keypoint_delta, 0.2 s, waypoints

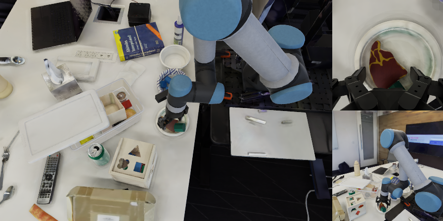R 27 942 416, -8 100 -6, 83 10 55, 79. Camera 964, 0 89 45, 100 0 0

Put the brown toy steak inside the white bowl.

R500500500533504522467496478
